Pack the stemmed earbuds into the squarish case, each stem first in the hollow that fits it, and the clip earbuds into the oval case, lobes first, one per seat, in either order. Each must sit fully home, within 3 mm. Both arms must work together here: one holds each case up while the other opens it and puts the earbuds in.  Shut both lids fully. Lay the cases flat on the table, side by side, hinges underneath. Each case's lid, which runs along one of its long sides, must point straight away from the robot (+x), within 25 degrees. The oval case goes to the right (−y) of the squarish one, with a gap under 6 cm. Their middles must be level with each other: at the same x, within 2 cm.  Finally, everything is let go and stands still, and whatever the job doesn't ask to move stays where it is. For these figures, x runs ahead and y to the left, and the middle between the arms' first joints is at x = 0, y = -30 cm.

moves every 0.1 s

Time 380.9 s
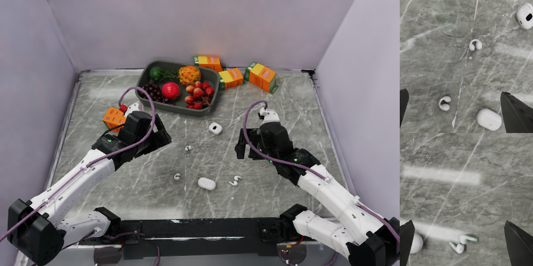C558 R545699364473561574596522517088 L467698366518570569588457521088

R490489493502507497500
R480478485504515493500
R471483479505518492500
R472486482508522494500
R481499486509526495500
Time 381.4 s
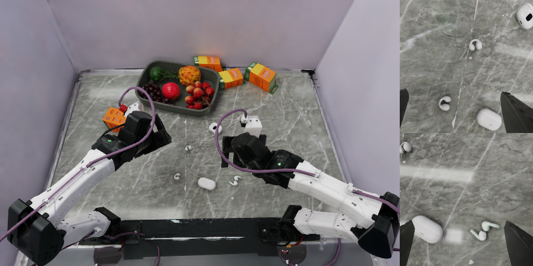C558 R532699355482563576598513512088 L467698366518570569588457521088

R493501493508523496500
R490501494509521498500
R487500493510520499500
R478504488510519499500
R481502490509515499500
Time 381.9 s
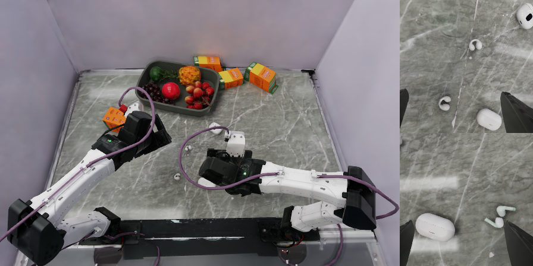C558 R523706348500561579600505497088 L467698366518570569588457521088

R485505492509515499500
R486506493510516499500
R478510490511515498500
R483508492510512498500
R490509497510512498500
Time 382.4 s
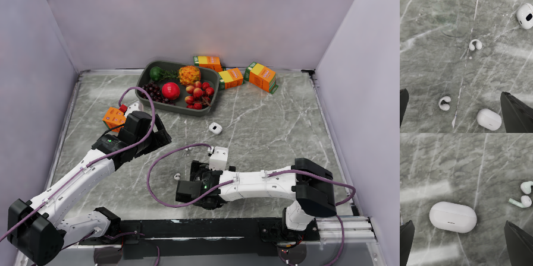C558 R514716342513558580598502483088 L467698366518570569588457521088

R495506502510512498500
R494506504510511497500
R493508503509509496500
R496504502509507496500
R496498503509505497500
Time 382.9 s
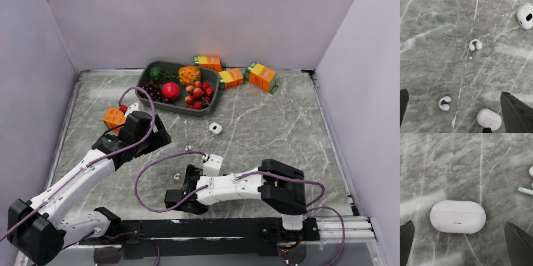C558 R511724342525555580595500470088 L467698366518570569588457521088

R497495503508503497500
R499493504507502497500
R501493505507501496500
R501494506507501496500
R502496507507501495500
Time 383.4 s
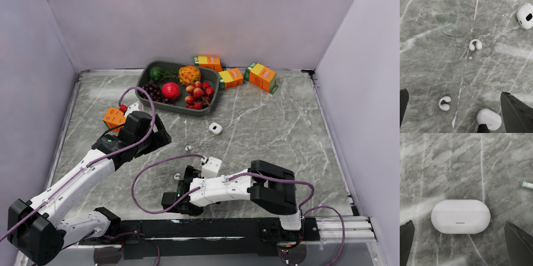C558 R510726342529553580594501465088 L467698366518570569588457521088

R502496508506501495500
R501493507506500495500
R501490507506499496500
R501488506506499496500
R502487507506499496500
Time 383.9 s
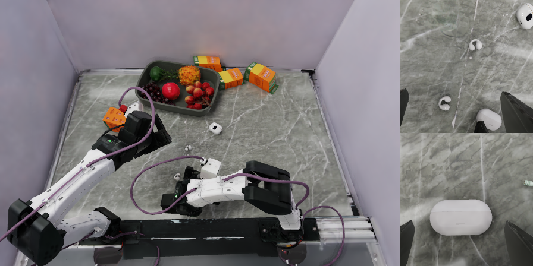C558 R510728342530552580593501464088 L467698366518570569588457521088

R502488506505499496500
R502488506505498496500
R502489505505498496500
R503493504503499496500
R502495502502499497500
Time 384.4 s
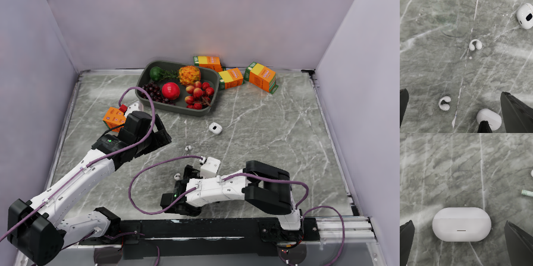C558 R511725344531548582594500465088 L467698366518570569588457521088

R501498501
hold
hold
R500502499
hold
R500502499
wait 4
R500510500
R500517499
R501522499
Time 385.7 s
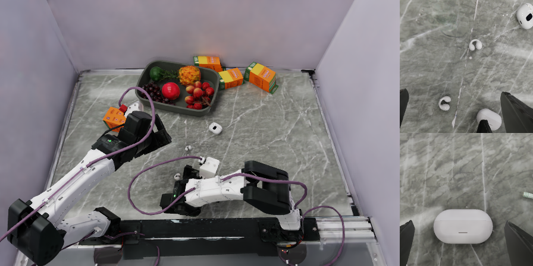C558 R510726344531547583594499465088 L467698366518570569588457521088

R502522499
R502518499
R500515500
R501514500
R502514500
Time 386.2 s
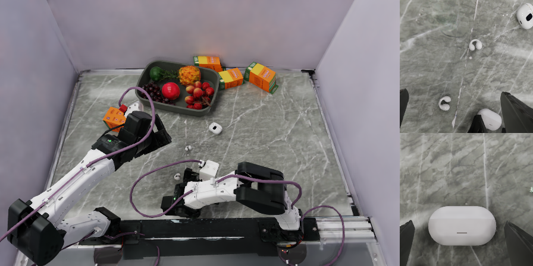C558 R510731344531547583594499465088 L467698366518570569588457521088

R503512500
R502511500
R502510500
R502508499
R503507499
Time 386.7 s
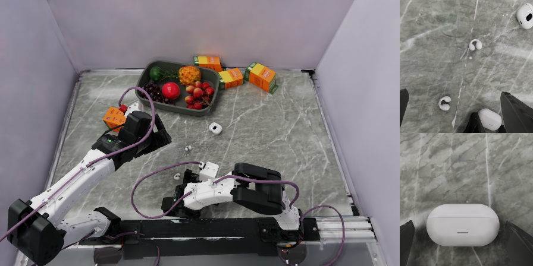C558 R510734344531547583594500465088 L467698366518570569588457521088

R503505499
R503504500
R504504499
R504504499
R503503499
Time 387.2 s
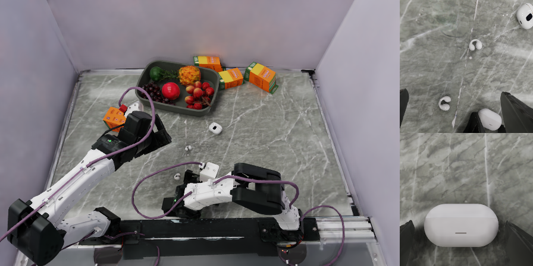C558 R511735344531547583594499465088 L467698366518570569588457521088

R502502500
hold
hold
R500500499499501500460
R500500499499501500460
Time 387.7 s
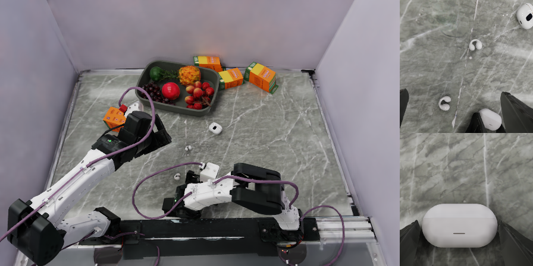C558 R511735344531547583594499465073 L467698366518570569588457521088

R500500499499501500460
R500500499499501500460
R500500499499501500460
R500500499499501500460
hold
hold
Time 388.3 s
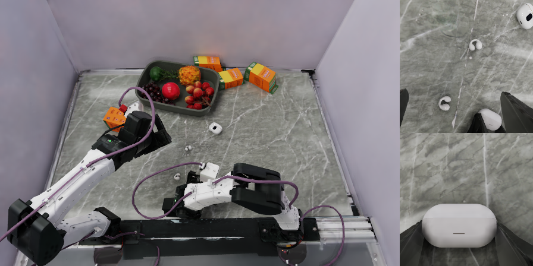C558 R511735344531547583594499465068 L467698366518570569588457521088

hold
hold
hold
hold
hold
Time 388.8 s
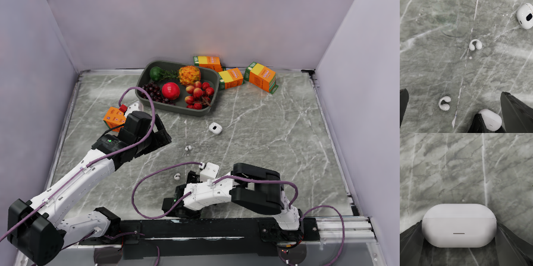C558 R511735344532547582594499465068 L467698366518570569588457521088

R499493501502498501490 L502485502502505498460
R499485501503497501490 L504470503503510496460
R499479501504496502490 L505458505505514494468
R498467506509490504490 L512438511508520491495
R497454509515484506490 L518429513509524490500
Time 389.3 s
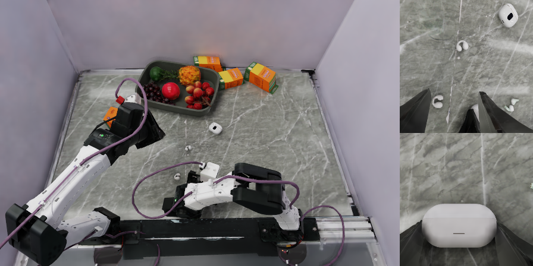C558 R512733344530547583594499467068 L467688369528566569587451511046

R494444516520479507490 L525427515509528489500
R487439522524476509490 L529430517509530489500
R482439528526475509490 L533440515508531490500
R481440532528476509490 L535444514508532490500
R478437536528478510490 L539455510509532489500
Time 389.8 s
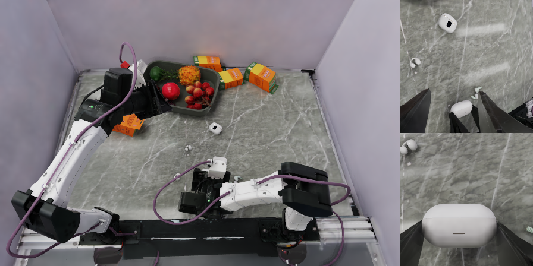C558 R511721348503536593600507494068 L477664379556554563578440482046

R478432541530479512490 L540464508509531489500
R483438535526483511490 L530477502508523491500
R488439530524487512490 L520480501508517493500
R488429532525484514490 L521484500510515492500
R486423534526481516490 L526488501511517491500
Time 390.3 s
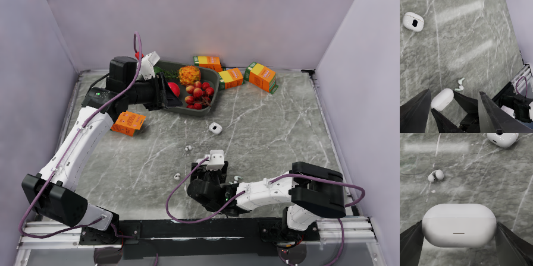C558 R508715356487522597599508511068 L485661380572547550567435465046

R488430528523484516490 L523491502510514492500
R489438521520486515490 L518497503507511495500
R489435519521484515490 L513497500505508497500
R488432520521482516490 L510494499505507497500
R491441515518485515490 L509493498505506498500
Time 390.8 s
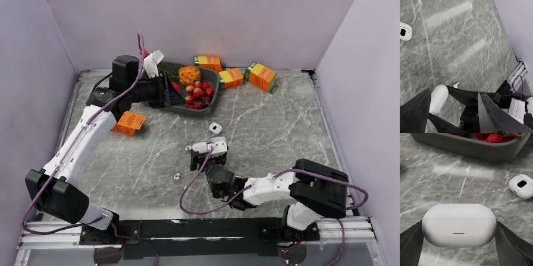C558 R505703366470506595595512529068 L488661382577542547562434458046

R493438516520483515490 L508494498505505498500
R491436513521480515490 L507495499504505498500
R491431512524476515490 L506495499503504498500
R493425512526475516490 L504498499502503499500
R493422503527474516490 L502500500
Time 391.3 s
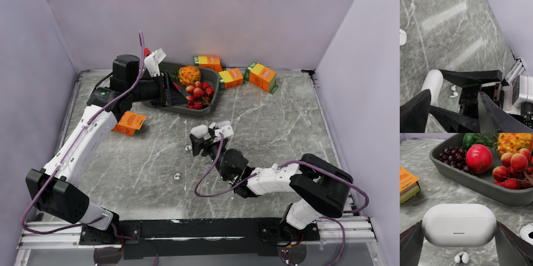C558 R503692376453491588587513548068 L490659381580539546559434453046

R492423495527475516490
R493426490525478516490
R495435487521484514490
R497442487518490513490
R500447488515494513490 L504505500
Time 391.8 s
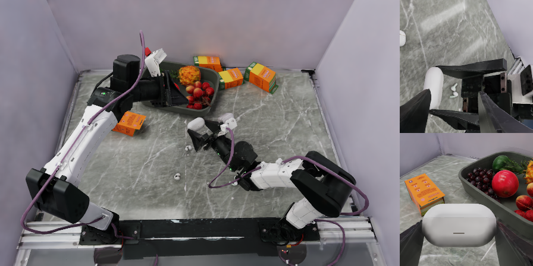C558 R500685376437480576575512565068 L490659381580539545559435452046

R503449490514497513490 L508508500
R504450492513498513490 L511511500
R505450493513499513490 L509511502
R506453494512499512490 L507509504499497500500
R505462495510500510490 L504507506500496500500
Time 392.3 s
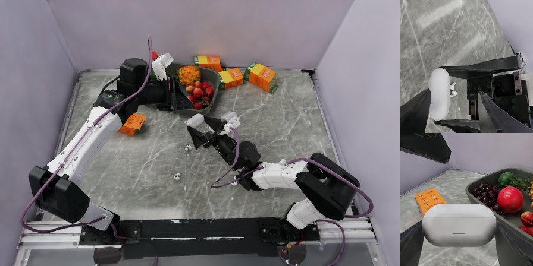C558 R500677375437471572573512568068 L494663380582539542557435450046

R504477497507500507490 L504507506499495500500
R502490499504500504490 L504507505499495500500
R501498500 L504507505499495500500
R499502500 L502505505499495500500
R499506501 L500503506499495500500
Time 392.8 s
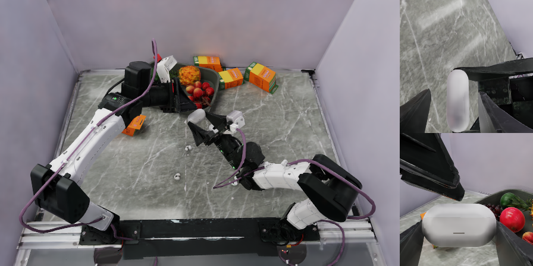C558 R501670374439462570572512569068 L497665380582539543557435449046

R499509502 L498501506499495500500
R499509502 L498501505498496500500
R498509502 L498502505498496500500
R499507501 L498502504498496500500
R500505501 L498501504498496500500
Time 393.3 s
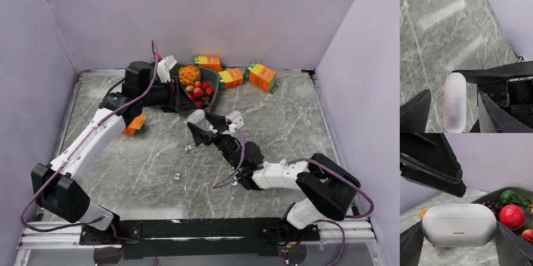C558 R501672374439463570572512569068 L497665381581539544558435451046

R500503500 L498500503
R500503500 L499500502
R500503500
R500503500
R500503500
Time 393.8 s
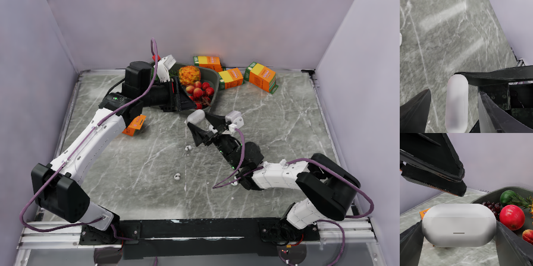C558 R501672374439464570572512569068 L496665382580540546559434453046

R500503500
R500503500
R500503500
R500502500
R500502500
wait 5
L501504496
L503507494
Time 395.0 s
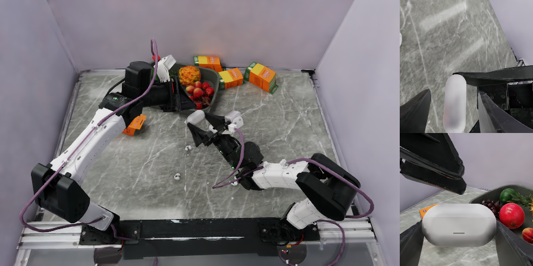C558 R501672374439464571572512569068 L496666382580540546559434453046

L504510492
L503508491
L503503492
L502499492503499499500
L502497492504499499500
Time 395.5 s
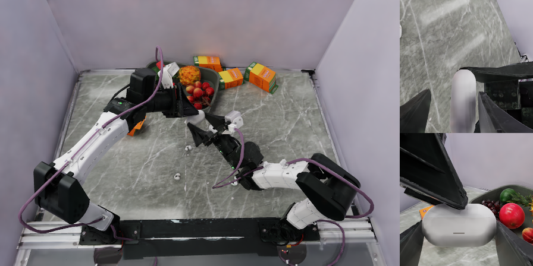C558 R501672374439464571572512569068 L498671380580542544560434454046

L502497491504499498500
L501495494503498498500
L500494496503498498500
L499492497502499499500
L499492497
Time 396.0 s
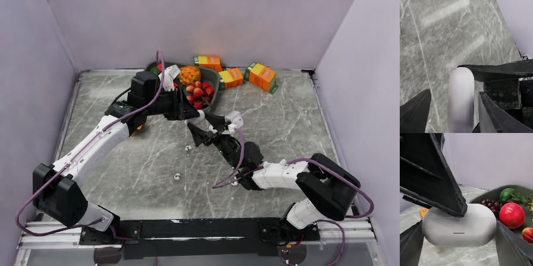C558 R501672374439465571572512569068 L499672379580541545560435453046

L499493496
L499493496
L499493496
L499495497
L499498498
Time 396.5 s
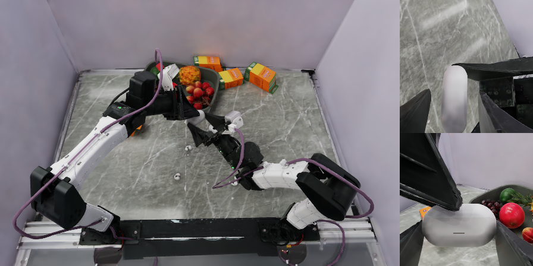C558 R501672374439465571572512568068 L498670378580539546559435452046

hold
L500503500
L500503500
L500503500
L500503500
L500503500
L500503500
L500503500
L500503500
L501504499
L501505499
L501504499
L501503499
hold
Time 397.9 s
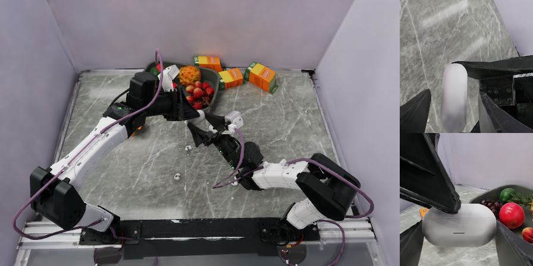C558 R501672374439465571572512568068 L499671377580540545560435453046

hold
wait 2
L500500501501499500494
L500500501501499499494
L500499501501500499488
L500497501501500499488
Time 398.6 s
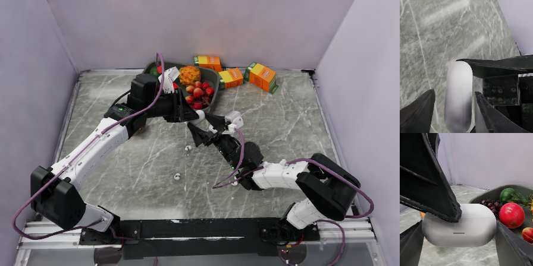C558 R501672374439465571572512568068 L498673377579541545560435454035

L500494501502500499488
L500494501502500499488
L500494502502500499488
L499495502502500499488
L498495502502499499488
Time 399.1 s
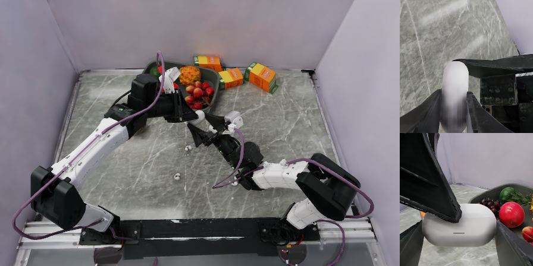C558 R501673374439465571572512568068 L499672377580541545560434454024

L499495502502500499494
L500495501502500499494
L500495501502500499494
L500495501502500499504
L500495501
L500496501
L500496501
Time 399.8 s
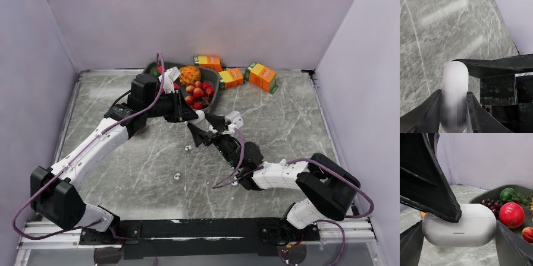C558 R501672374439464571572512569068 L499672377580540545559434453024

L500497501
L500497501
hold
R500502501
R500503501
R500503501
R499502501
R500503501
R500502501 L499500502494498495500
R500502501 L498500503488497489500
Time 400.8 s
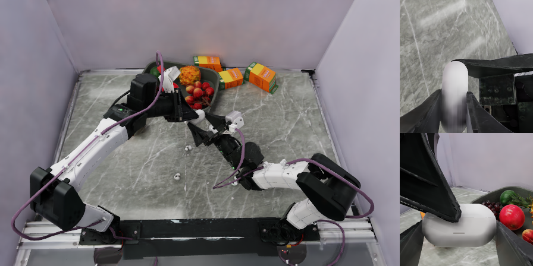C558 R501672374439463570572512569068 L499671376580539545558434453024

R500503500 L498501503483497484500
R499504500 L497502503478496480500
R499504500 L496502503476496479500
R499504500 L496502504475495478500
R499504500 L496502504474495478500
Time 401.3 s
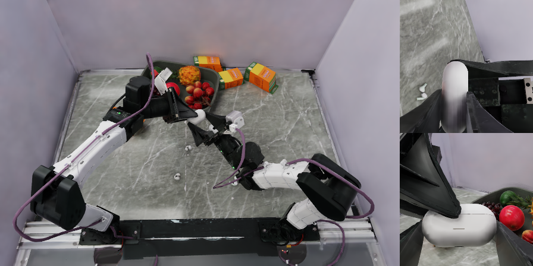C558 R501671374439463570572512569068 L499672377586530541544415470023

R499503500 L496502504474495477500
R499503500 L496501505474495477500
R499503501 L496501505473495477500
R500503501 L497500505473496477500
R500503501 L497500506473496477500
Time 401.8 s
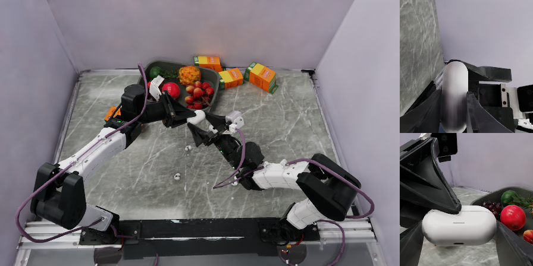C558 R501672374438463570571512569068 L498673377590519540522403496023

R500502501 L497500506473496477500
R499502501 L497500507473496476500
R500503501 L496500507473496476500
R499503501 L496500507473495476500
R499502501 L496499507477496481500
